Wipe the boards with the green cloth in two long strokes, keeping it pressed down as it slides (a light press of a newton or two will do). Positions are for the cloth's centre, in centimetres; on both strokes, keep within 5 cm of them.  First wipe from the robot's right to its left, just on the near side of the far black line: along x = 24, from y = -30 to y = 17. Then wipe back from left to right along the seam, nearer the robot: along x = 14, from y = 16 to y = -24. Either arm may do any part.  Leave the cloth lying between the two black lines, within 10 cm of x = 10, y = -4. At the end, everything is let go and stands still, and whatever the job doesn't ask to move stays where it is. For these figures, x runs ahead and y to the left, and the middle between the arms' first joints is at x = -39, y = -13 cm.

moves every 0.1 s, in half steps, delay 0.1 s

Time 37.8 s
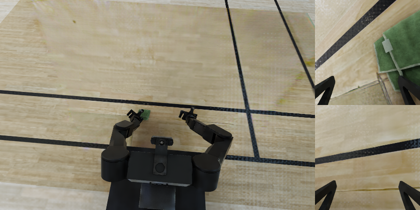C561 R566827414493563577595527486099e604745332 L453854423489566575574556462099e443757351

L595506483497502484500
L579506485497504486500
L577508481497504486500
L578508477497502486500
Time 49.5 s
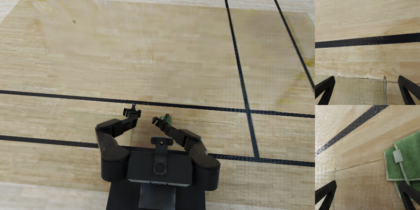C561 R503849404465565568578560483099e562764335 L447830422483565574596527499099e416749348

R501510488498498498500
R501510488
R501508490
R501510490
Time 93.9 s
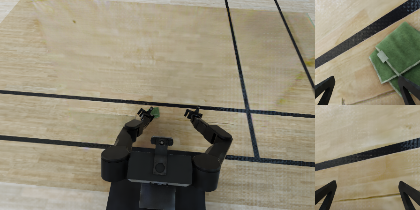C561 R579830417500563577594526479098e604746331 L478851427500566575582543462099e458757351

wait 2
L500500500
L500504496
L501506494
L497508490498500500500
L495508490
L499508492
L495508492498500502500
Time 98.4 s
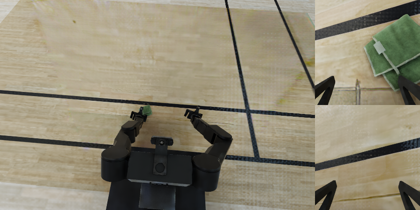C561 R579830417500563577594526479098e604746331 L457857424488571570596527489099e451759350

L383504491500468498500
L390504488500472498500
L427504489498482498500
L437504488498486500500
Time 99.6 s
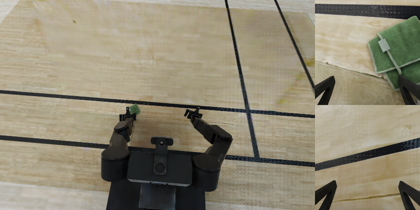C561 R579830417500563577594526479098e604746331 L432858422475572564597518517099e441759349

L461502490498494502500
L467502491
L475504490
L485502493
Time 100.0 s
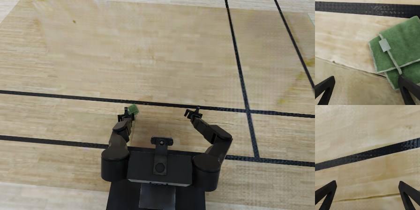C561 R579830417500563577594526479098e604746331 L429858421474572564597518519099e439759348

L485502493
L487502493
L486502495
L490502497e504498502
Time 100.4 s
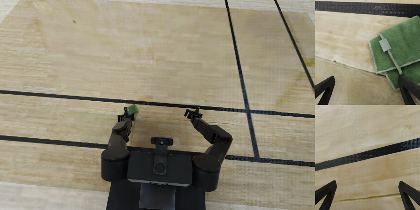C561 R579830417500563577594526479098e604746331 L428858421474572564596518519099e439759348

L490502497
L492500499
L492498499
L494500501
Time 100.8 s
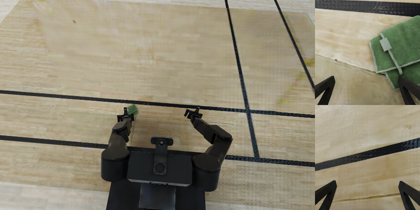C561 R579830417500563577594526479098e604746331 L428859420473573563596518520099e439759348

L496500500e504500502
L494500499
L496498500
hold
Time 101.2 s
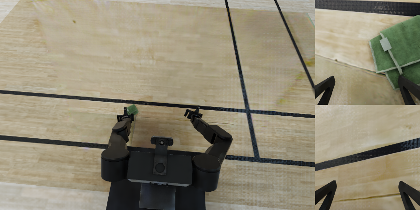C561 R579830417500563577594526479098e604746331 L427859420474573563596518520099e438759348

hold
L498498498
L498498496
L497500494
L499500490498502502500
L503502486
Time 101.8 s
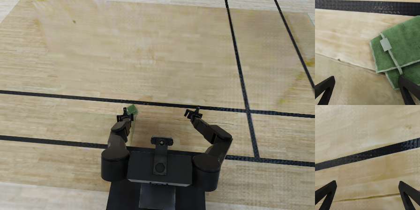C561 R579830417500563577594526479098e604746331 L426858420472573563596520521099e435759347

L504504482498506502500
L510504479498506502500
L514504475496508502500
L513506471494508503500
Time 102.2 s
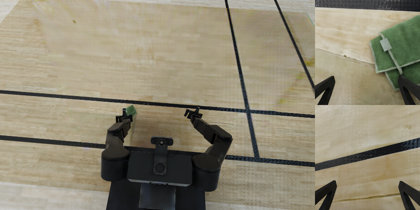C561 R579830417500563577594526479098e604746331 L424858416470572562595522520099e430759345

L517506466494508503500
L523506464494510503500
L529508461494512501500
L532508459494512501500
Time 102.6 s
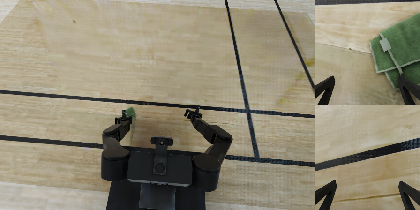C561 R579830417500563577594526479098e604746331 L423857411469573561595526516099e424759342

L557508463494516501500
L579510465494520499500
L598508473494522497500
L617508479495526494500
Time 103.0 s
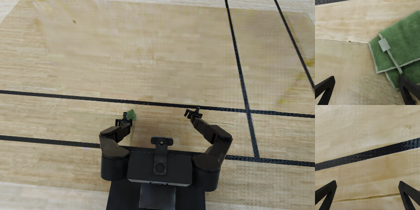C561 R579830417500563577594526479098e604746331 L426857407470573561595531510099e420760341

L609508486497522492500
L618506489497522492500
L632506492497526492500
L630506492497524490500
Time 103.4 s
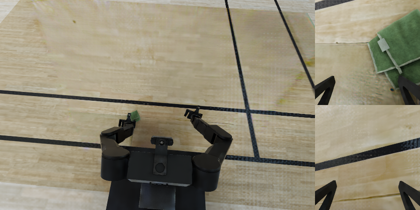C561 R579830417500563577594526479098e604746331 L434857406473573563594533502099e422760341

L640506491495526488500
L642504491495528490500
L628504490497524490500
L633504488497526490500
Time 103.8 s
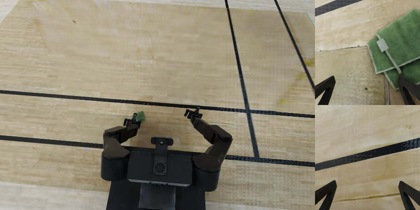C561 R579830417500563577594526479098e604746331 L448857406481574565594532491098e428761343

L635504488497528492500
L623504489497524490500
L625502488497524490500
L620500491499524494500
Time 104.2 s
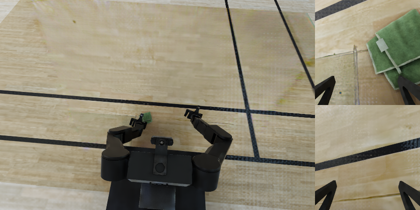C561 R579830417500563577594526479098e604746331 L462857406489574566593531480098e434761345

L604500492499522494500
L610498492499522494500
L604498494502524496500
L588496498502518496500
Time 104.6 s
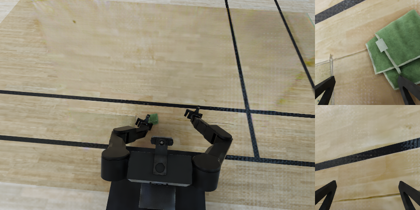C561 R579830417500563577594526479098e604746331 L476857405498574567590530470098e441762346

L598496495500520496500
L606496494502522496500
L588496496502518496500
L594496493502518496500
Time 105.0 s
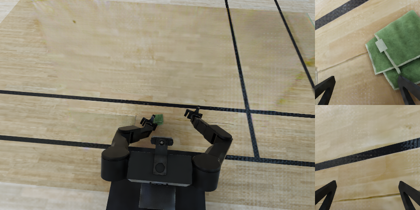C561 R579830417500563577594526479098e604746331 L487857405503573568588530463098e447762346

L594496495502522498500
L576494497502516498500
L582496492502516496500
L586496492502518496500
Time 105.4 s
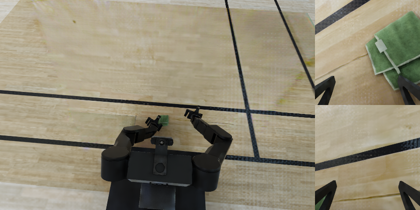C561 R579830417500563577594526479098e604746331 L498857405509573568585530456098e456762347

L590494496504518498500
L596494493502520498500
L593496489502518498500
L581496490502516498500
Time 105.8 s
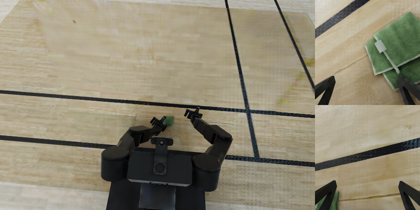C561 R579830417500563577594526479098e604746331 L512857405517572568580530448098e466762346

L560496493502512498500
L547496490502510498500
L543498486502510498500
L547498484502512498500
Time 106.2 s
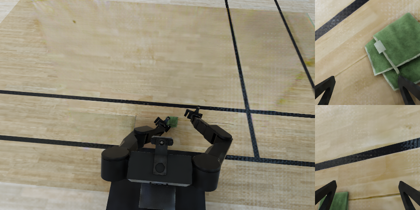C561 R579830417500563577594526479098e604746331 L518857404519571568578531446098e473762344

L549496481500512498500
L547498482500510498500
L543498482500508498500
L543498482500508496500
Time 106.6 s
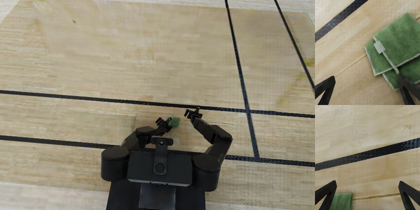C561 R579830417500563577594526479098e604746331 L522857403521570568576532443098e476761344

L542498480500510496500
L535498483500508498500
L531498487500506498500
L529500489498506498500
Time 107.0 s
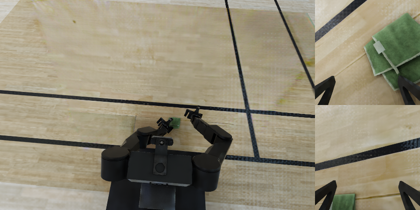C561 R579830417500563577594526479098e604746331 L524857402522570568575532442098e477761343

L527500489498506496500
L525498490500506496500
L525498490500506496500
L525498490
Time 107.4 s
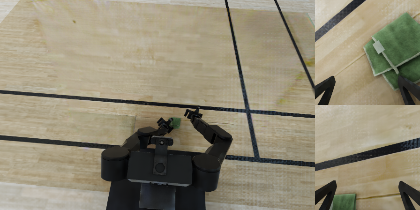C561 R579830417500563577594526479098e604746331 L524857402523570567575531442098e478761343

L523498490
L523498490
L523498490
L523498490
L523498490
L523498490
L523496490
L523498490
L523498490
L519496490
L517496490500502498500
L505496493
L497498494498500498500
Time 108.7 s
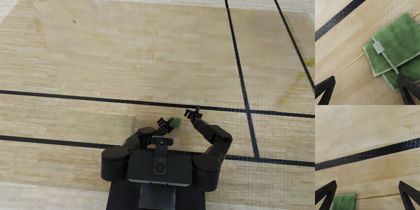C561 R579830417500563577594526479098e604746331 L525857402523570567575531442098e477761343

L478500498498496498500
L458500506498492500500
L439500510498490500500
L429500513498488502500
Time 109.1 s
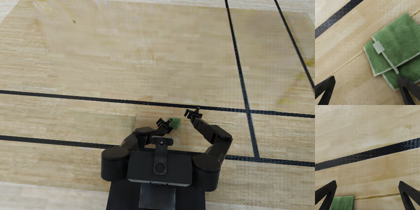C561 R579830417500563577594526479098e604746331 L522857401523571567576530442098e473762344

L417500514496484502500
L413500516496484502500
L407500515498484504500
L403498515498482504500
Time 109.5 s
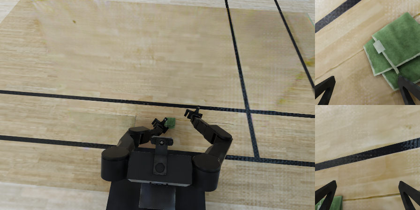C561 R579830417500563577594526479098e604746331 L511857401517572567581528448098e462763345

L404500509496482504500
L404500505496484504500
L407500496496484502500
L407502493496482502500
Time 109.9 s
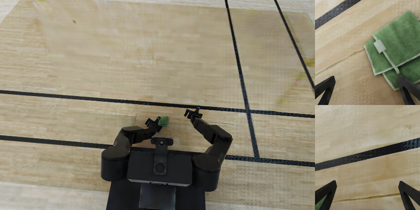C561 R579830417500563577594526479098e604746331 L495857402509574567585529456098e450763346

L414502486496482502500
L422504481496484500500
L450504484496490500500
L465502487498494500500
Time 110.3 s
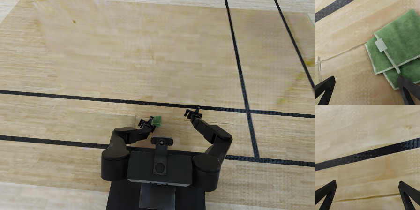C561 R579830417500563577594526479098e604746331 L479857401501575566589530465098e439762345

L475500486498494500500
L477498488
L489498493
L498494500
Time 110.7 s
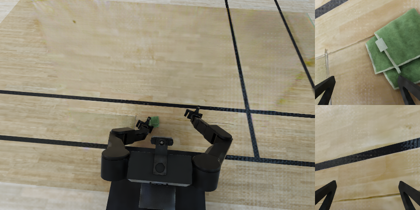C561 R579830417500563577594526479098e604746331 L475857399499576565590530467098e436762344

L503490506
L505482512502500498500
L506474522506500497500
L507460531508500497500
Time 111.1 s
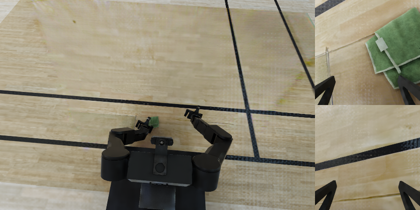C561 R579830417500563577594526479098e604746331 L474857399498576565590530468098e435762344

L512446543510500497500
L510422547512500495500
L509400555515498493500
L509386551517500492500
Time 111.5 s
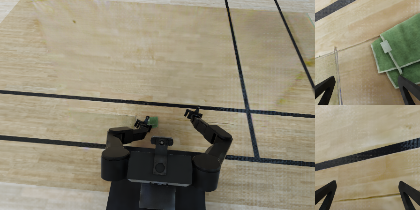C561 R579830417500563577594526479098e604746331 L471850401495575566591531472098e430759345

L510386539517500492500
L513396529515502491500
L512406525513502491500
L516430525511502493500
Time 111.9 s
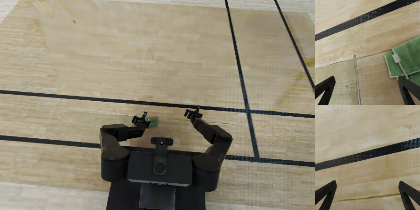C561 R579830417500563577594526479098e604746331 L467836403493571570592532476098e422754347

L524452526509504493500
L526466524508504495500
L524466526508504495500
L524466526508504495500
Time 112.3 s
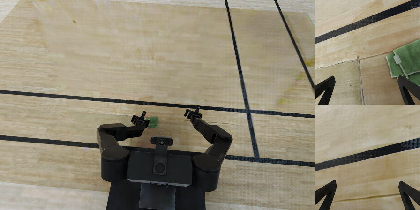C561 R579830417500563577594526479098e604746331 L467834403494571570592531477098e420752348

L524466526508504495500
L520472520508504497500
L511486511
L504496504
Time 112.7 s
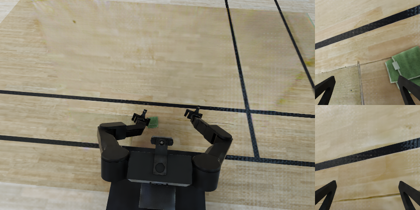C561 R579830417500563577594526479098e604746331 L469831406496569572592531476098e420751349

hold
hold
hold
hold
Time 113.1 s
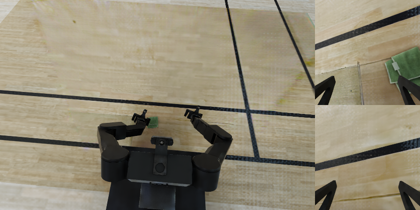C561 R579830417500563577594526479098e604746331 L469831406496569572592531476098e420751349

hold
hold
hold
hold
